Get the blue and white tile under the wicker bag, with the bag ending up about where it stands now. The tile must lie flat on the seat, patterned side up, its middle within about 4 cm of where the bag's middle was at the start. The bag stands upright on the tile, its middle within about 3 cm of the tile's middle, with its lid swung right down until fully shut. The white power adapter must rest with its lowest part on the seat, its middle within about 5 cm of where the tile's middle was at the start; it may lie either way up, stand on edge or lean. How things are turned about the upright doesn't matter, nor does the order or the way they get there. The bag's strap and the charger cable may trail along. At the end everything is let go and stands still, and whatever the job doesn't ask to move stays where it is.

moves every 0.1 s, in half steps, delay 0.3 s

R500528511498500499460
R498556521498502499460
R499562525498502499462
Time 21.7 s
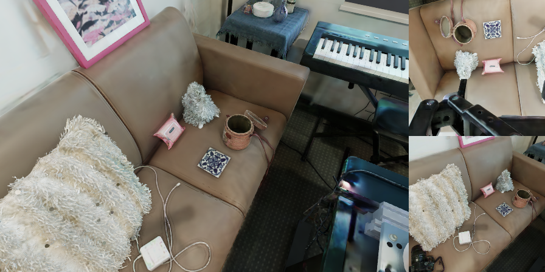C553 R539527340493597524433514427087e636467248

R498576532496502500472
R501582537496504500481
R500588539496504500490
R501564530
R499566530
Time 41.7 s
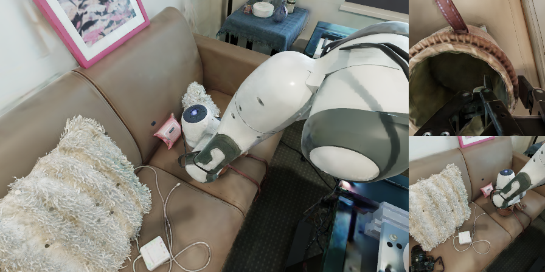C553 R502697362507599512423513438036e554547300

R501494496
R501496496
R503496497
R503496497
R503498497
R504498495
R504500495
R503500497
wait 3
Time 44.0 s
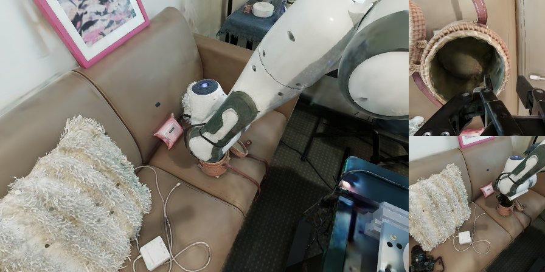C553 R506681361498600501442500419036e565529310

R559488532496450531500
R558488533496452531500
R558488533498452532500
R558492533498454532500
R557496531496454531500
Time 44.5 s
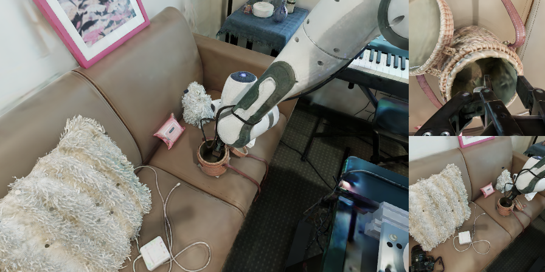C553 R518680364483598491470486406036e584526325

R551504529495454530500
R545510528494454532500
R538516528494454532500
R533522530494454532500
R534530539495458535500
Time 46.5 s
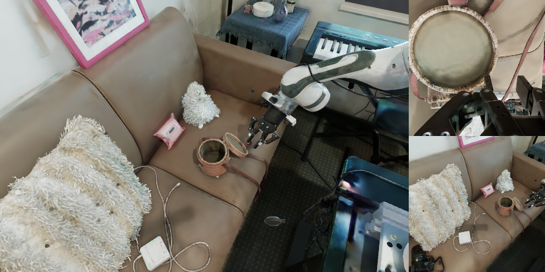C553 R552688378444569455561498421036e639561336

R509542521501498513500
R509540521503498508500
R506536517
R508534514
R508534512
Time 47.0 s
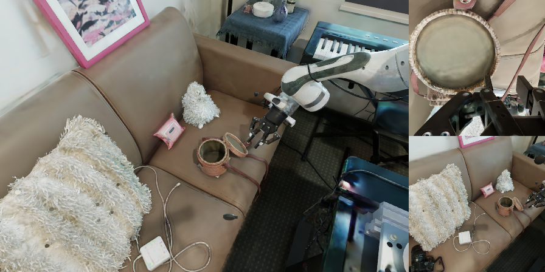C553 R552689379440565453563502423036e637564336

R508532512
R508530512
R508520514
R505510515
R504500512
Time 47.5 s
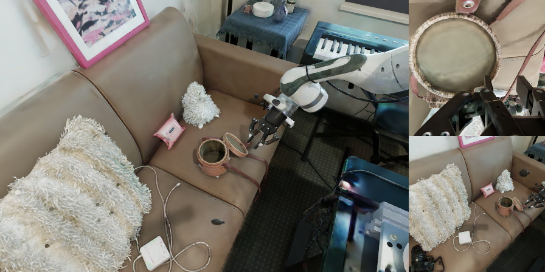C553 R552692379439564453564503423036e635566336

R503494508
R501494503
R499494497
R500496496
R500496496
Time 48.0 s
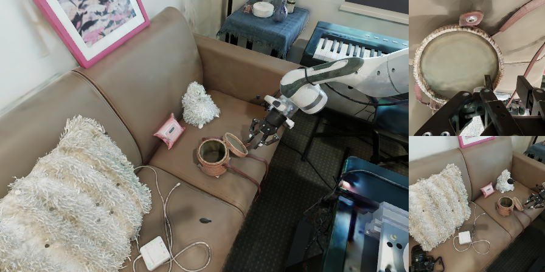C553 R553694381439564454563504422036e634569335

R501496496
R501496496
R501496496
R501496496
R501496496
R501496496
R501496498
R503496499
R502496501
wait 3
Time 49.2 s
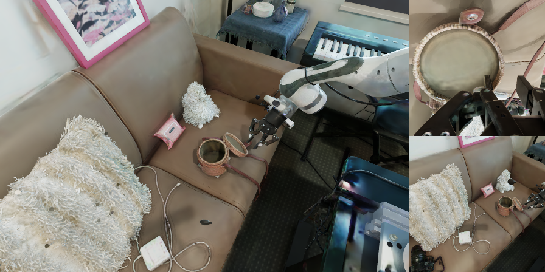C553 R553694381439564454563504423036e634568336

hold
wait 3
R487518489500510500500
R478530479500516500500
R474538473502520501500
R474540473502518501500e496504500
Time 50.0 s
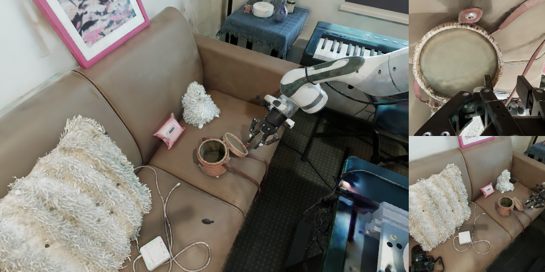C553 R553693381439564454563504422036e635568336

R476536480502514501500e487504501
R480532486504510501500
R484524496506504500500
R483520500508500501500
R485520500508500501500e468500505
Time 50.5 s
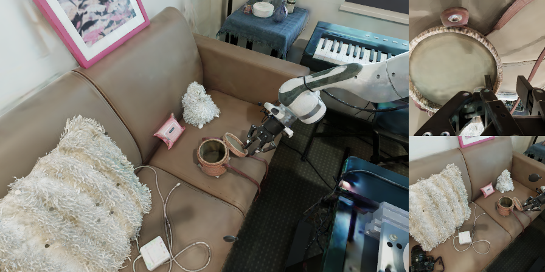C553 R549699375434563459554502416036e635568335

R483524500506500500500e462502504
R484526498507498498500
R482524502507496498500
R486518508509496499500
R491516512509496499500
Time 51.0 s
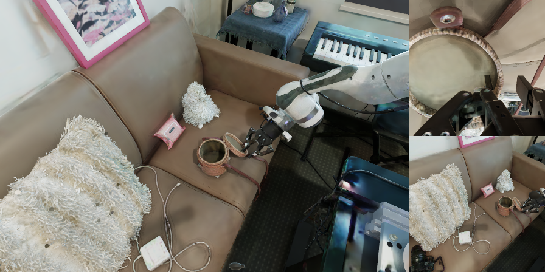C553 R547701373433562460552502415036e633568336

R497514514509498499500
R499514514506498500500
R497514514506498500500
R497512512506498500500e480504501
R494512509506498500500
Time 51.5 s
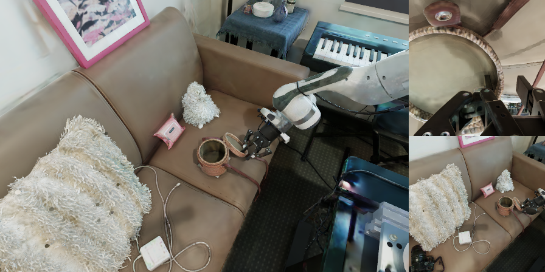C553 R546701372433563460553503415036e631568336

R496510505
R497506503
R499502502
R501502503
hold
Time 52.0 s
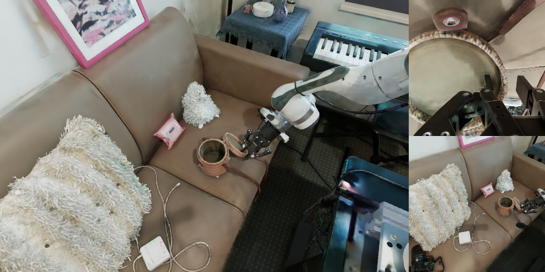C553 R545703374434564461554505416036e629569336

hold
hold
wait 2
R499500497500500500464
R499500497500500500464
R499500497500500500467
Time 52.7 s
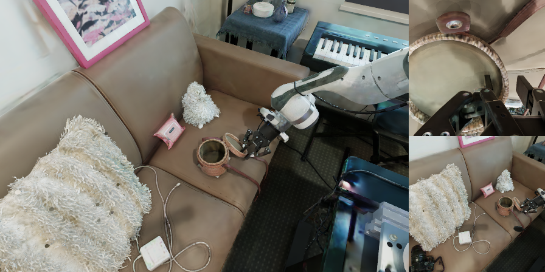C553 R545703374434564461554505416036e629569336

R499500497500500500476
R499500497500500500486
R498500499500500500493
R498500499498500499493
R498500499498502499493
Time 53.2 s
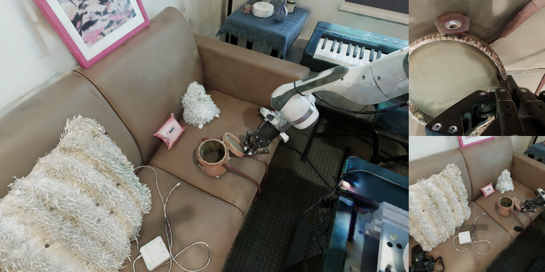C553 R545703374434564461554506416007e629569336

hold
hold
hold
hold
hold
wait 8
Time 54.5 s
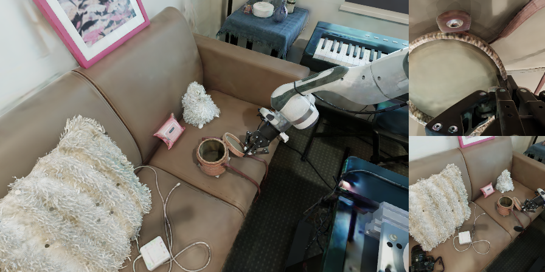C553 R545703374434564461554505416007e628568336

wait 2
R506494507510496487493
R514488514517494474493
R520480521526492461493
R527470525530488452493
R530462527533486449493
R531456530534486447493
R530454527534488447493
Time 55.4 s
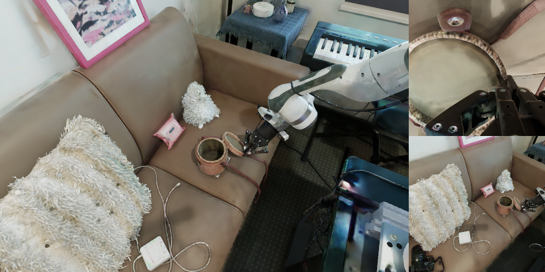C553 R545703376441574467555506416007e625562337

R531452525534488447493
R528450522535488449493
R525450523537488450493
R522448521536488452493
R517448522538488453493
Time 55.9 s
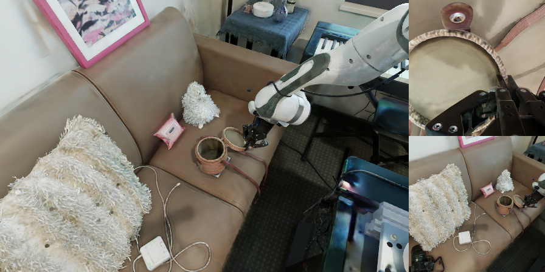C553 R548698380468593481561504421007e608545337

R514446520537490454493
R510446519537490454493
R505446519538490457493
R502446518538488459493
R498448516539488460493
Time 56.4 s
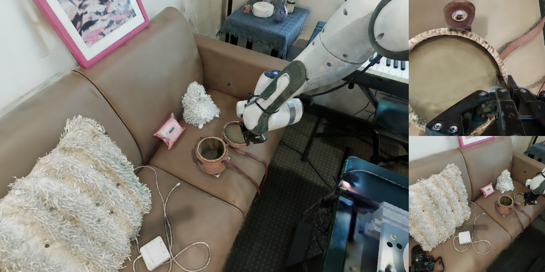C553 R550691383497600501566503425007e584534326

R497450514539488461493
R495452513539488461494
R497458514539488460494
R499464514541488460494
R499466514540488458494
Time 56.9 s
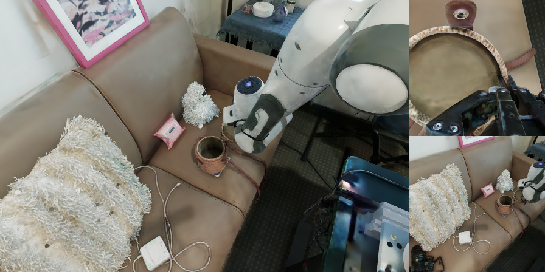C553 R548683385521595524571503430006e561532305

R495466513542490458494
R493466512542490458494
R489468511542488458494
R489470513542488458494
R486472514545488457494
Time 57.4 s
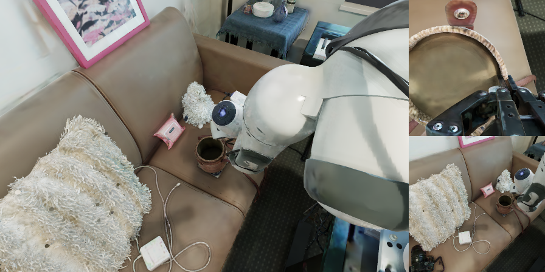C553 R545676384539577550576504435006e546543278

R484474513545488457494
R482476512547488458494e507596432
R481476510547488458494e513590449
R480478507548488461494
R478480506547490463494
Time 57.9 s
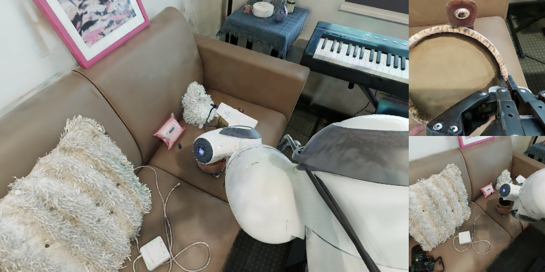C553 R543672383549555568580502440006e543557260

R477482504549488463494e522586487
R473482502551488464494e522576511
R474486501553488465494
R473488498549490468494
R480492503537494478494
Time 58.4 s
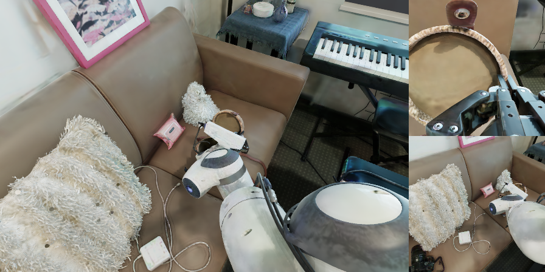C553 R539670381552523582585500447006e545570253

R481494505533496483494
R481494505530496484494e514522606
R480494501532498485494
R481494499531498486494
R483496500532500489494
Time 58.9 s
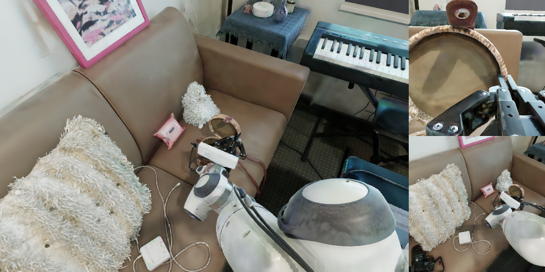C553 R536669378547494588588497453006e548577261

R487492499524496494494
R494492504514500501494e544516612
R498492506509502506495e532512573
R496490505506504507495
R494490504504504506495
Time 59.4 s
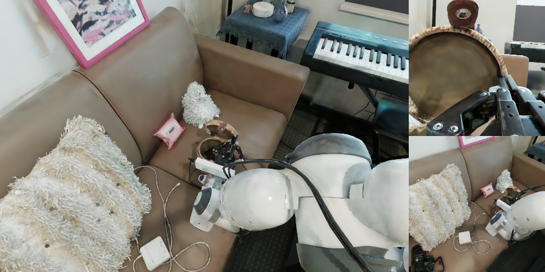C553 R534669376539475589591494459006e553581279

R491488501505502504495
R490488503505500504495
R493490506
R499492508
R503494508
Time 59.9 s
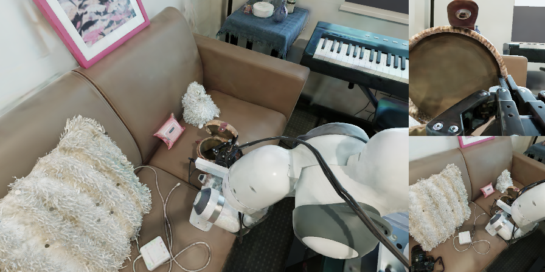C553 R533669376540475588591496458006e555581286

R505494504
R504494500
R503496497
R501496496
hold
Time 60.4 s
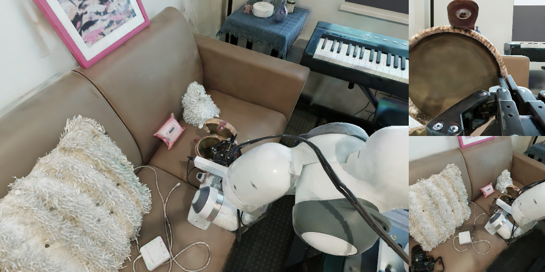C553 R533668377541475588590499457006e556582287

hold
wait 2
R501500498501500498532
R501500498501500498532
R501500498501500498530
R498502499498500499521
